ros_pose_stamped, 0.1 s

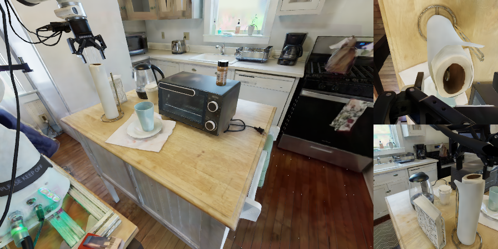R 441 235 299, 1 -17 -98, 100 -9 2, 88. Camera 8 -539 448, 70 43 -56, 51 -86 -2
pose: {position: {x: 0.4409, y: 0.2347, z: 0.2994}, orientation: {x: 0.736, y: 0.671, z: -0.057, w: 0.067}}
gripper: {position: 0.0880}

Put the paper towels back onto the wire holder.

pose: {position: {x: 0.4340, y: 0.2428, z: 0.3525}, orientation: {x: 0.736, y: 0.672, z: -0.061, w: 0.058}}
